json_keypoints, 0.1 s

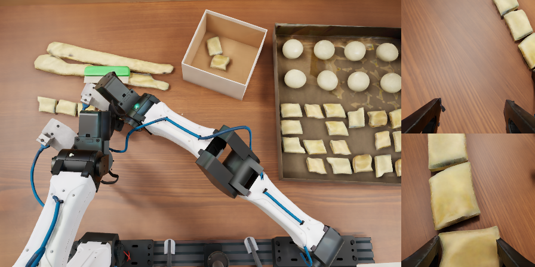R 386 301 15, 23 64 -73, 94 -34 0, 44. L 243 329 126, 32 55 -77, 85 -53 -2, 52. Camera 38 27 919, 29 0 -96, -2 -100 -1
{"right": {"points": [357.5, 224.4, 102.2, 355.8, 312.4, 14.7, 415.5, 290.5, 14.6]}, "left": {"points": [204.7, 263.8, 218.3, 274.0, 310.4, 124.9, 212.8, 348.5, 126.3]}}

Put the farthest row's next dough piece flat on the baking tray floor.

{"right": {"points": [355.9, 220.9, 135.2, 356.5, 309.9, 49.0, 414.5, 288.6, 49.5]}, "left": {"points": [204.7, 263.8, 218.3, 274.2, 310.2, 124.9, 212.6, 348.6, 126.3]}}
